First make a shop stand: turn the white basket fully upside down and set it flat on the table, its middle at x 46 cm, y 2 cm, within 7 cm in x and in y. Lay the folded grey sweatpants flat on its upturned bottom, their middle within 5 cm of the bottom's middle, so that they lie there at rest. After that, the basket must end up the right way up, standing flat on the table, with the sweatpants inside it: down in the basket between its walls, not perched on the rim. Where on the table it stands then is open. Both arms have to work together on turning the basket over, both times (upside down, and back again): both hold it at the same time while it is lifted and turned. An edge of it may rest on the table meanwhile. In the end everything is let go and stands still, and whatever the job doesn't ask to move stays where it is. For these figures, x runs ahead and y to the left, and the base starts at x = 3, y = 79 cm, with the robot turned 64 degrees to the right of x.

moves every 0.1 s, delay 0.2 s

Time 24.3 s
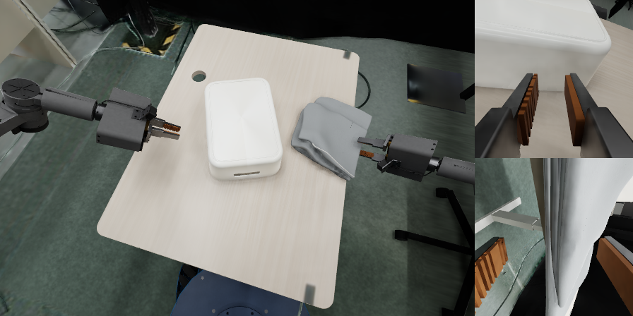C567 R585648322426544550460411519038 L463622318588547496506480402017 E500567

R498500500499500500470
R500498501500500500490
R501498501500500500490
R501498500500500500491
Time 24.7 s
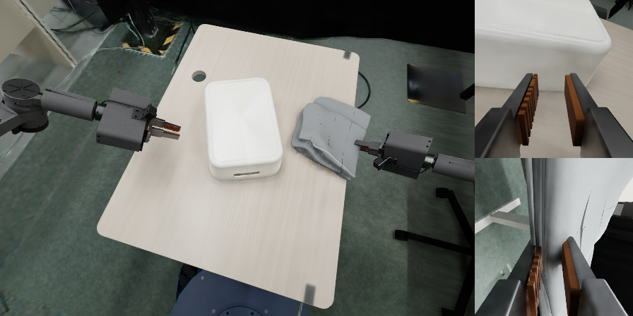C567 R584648323426544550460410520011 L463622318588547496506480402017 E500567

R500498500
R500498500
R500498500
hold
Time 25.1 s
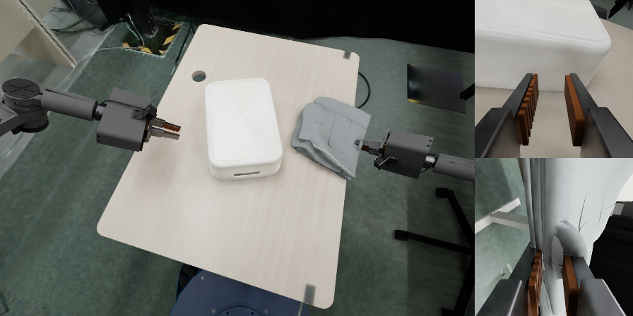C567 R584647323426544550460410520010 L463622318588547496506480402017 E500567

R500499500
hold
hold
hold
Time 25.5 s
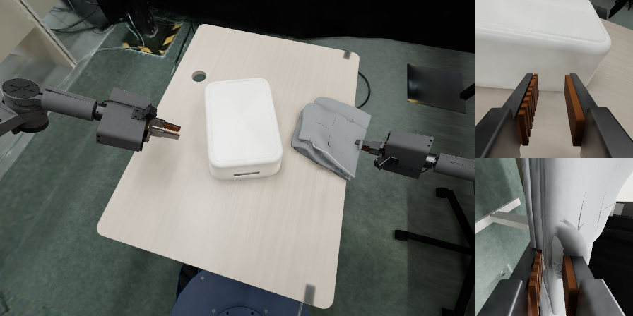C567 R584647323426544550460410520010 L463622318588547496506480402017 E500567

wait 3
R500496500
R499492501499500498492
R495484503499500496492
R492476504499500495492
R487468507498500494492
